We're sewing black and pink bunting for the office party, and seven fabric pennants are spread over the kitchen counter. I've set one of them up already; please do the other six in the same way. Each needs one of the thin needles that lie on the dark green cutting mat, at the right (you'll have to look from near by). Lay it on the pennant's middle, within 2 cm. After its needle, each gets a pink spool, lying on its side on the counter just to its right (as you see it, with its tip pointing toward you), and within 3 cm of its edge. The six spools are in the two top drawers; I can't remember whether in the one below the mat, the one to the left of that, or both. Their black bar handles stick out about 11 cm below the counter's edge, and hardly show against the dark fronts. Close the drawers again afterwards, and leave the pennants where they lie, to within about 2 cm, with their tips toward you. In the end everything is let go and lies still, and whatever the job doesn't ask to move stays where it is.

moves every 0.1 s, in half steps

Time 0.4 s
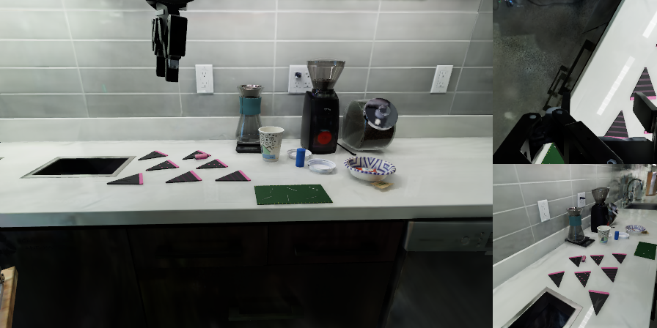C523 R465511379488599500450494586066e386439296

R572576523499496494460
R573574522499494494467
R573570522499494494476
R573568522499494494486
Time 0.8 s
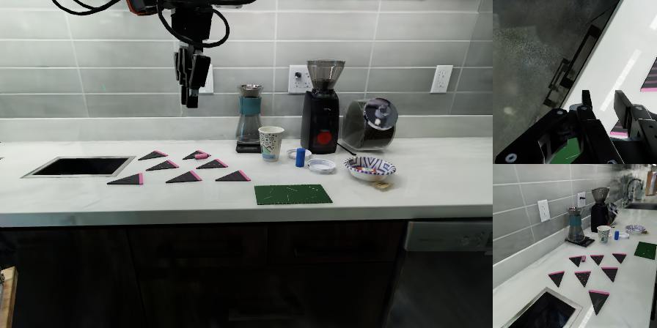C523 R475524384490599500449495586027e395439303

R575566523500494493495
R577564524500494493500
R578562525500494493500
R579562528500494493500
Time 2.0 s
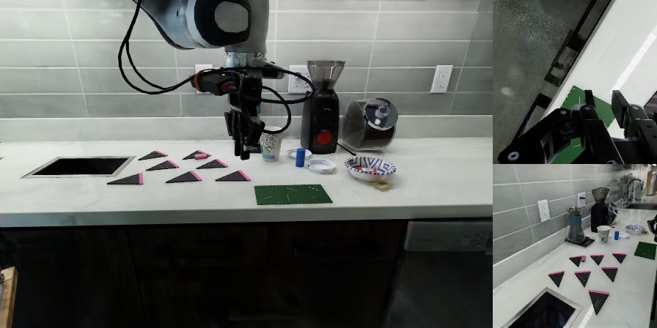C523 R502556395497600500447498585024e419448320

R565544523499496494500
R550526517499494494500
R545518513501494496500
R542514511501496496500
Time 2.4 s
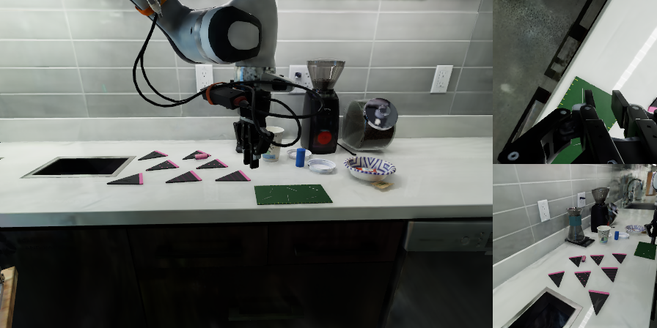C523 R507562397497600500446498584024e424452323

R540512510
R537512507
R534512508498496496500
R534512508498496496500
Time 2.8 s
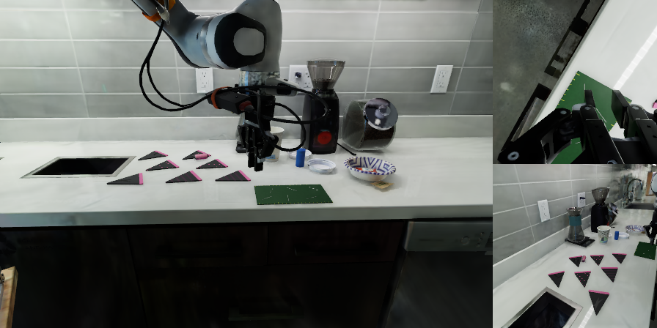C523 R509564398498600500446499584024e426454325

R534512508499496494500
R534512508501496496500
R528508506
R525502503
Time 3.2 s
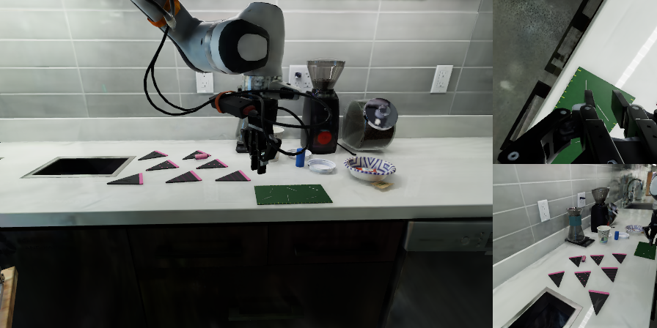C523 R511566399498600500446499584024e428455326

R522498501
R520496503
R519496501
R519496501
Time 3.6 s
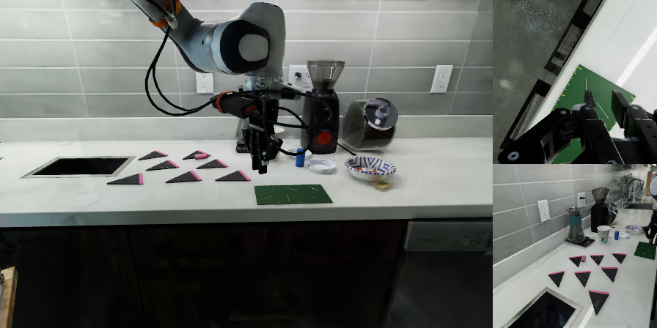C523 R512566400499600501446499584024e428455326

R516498499
R511500498
R506500499
hold
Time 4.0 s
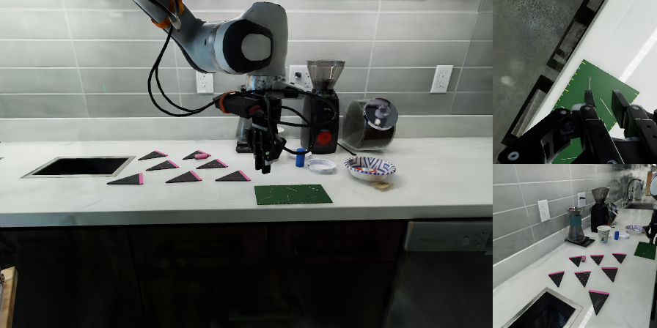C523 R514566399500600500445499583024e429456326

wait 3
R506518505
R516536509
R522554511
R526566512
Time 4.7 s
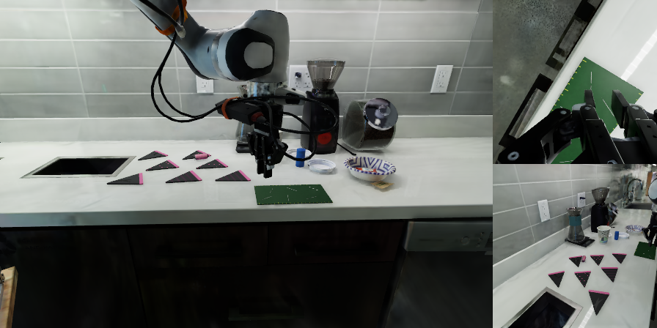C523 R515570400500600501445499583024e431458328

R521568508
R515564506
R509548504
R506536502
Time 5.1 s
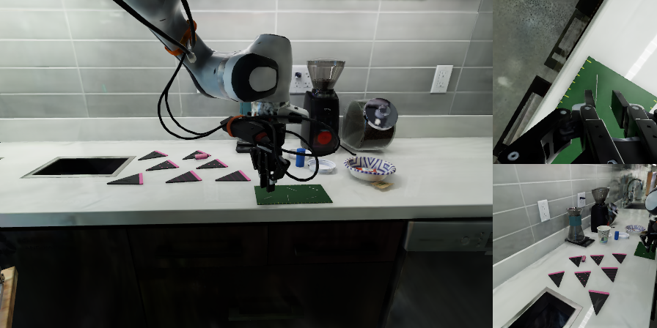C523 R517580401500600500445499583024e435463331

R504528501
R504518501
R503516500
R503516500
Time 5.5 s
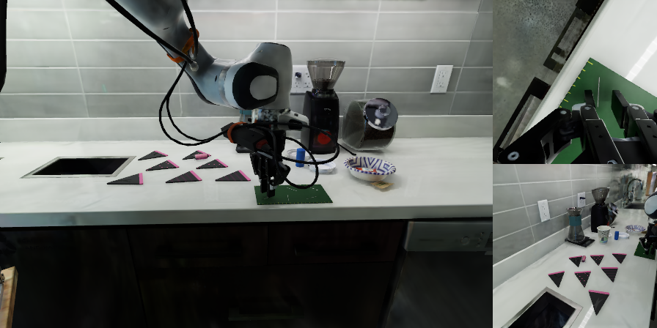C523 R517583401500600500444499583024e436464331

R503514500
R501514498
R501514498
R500514500
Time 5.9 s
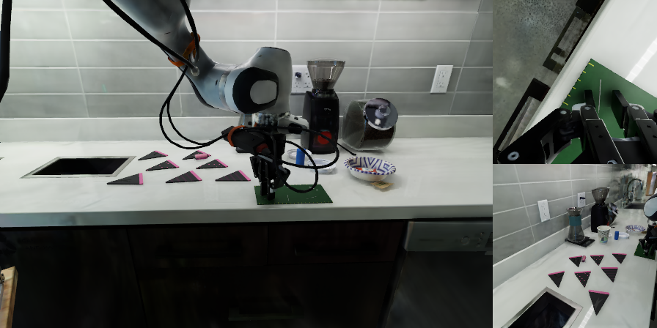C523 R518586401500600500444499583024e436465332

R500514500
R501510498
R501510498
R501510498
R501510498
R501510498
R501510498
R500510500
R498510499
R498510499
R498508499
R498508499
R498508499
R498508499
R498508499499500502476
